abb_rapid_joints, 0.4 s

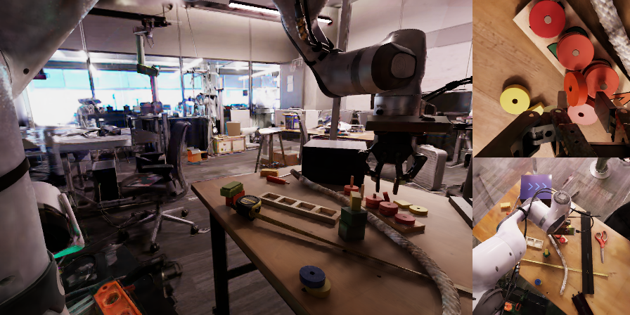R joints 1 40 -14 -88 10 126 -38, 694 -125 58, -1 0 -100, -37 93 0, 28. Camera 69 -308 265, 62 75 -22, 77 -64 -3
MoveAbsJ [0.9,39.6,-13.7,-87.7,10.0,125.7,-37.9], vmax, fine, tool0;
g_MoveTo 27.8;

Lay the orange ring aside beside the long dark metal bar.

MoveAbsJ [0.9,40.0,-13.4,-88.7,10.1,127.9,-37.9], vmax, fine, tool0;
g_MoveTo 28.0;
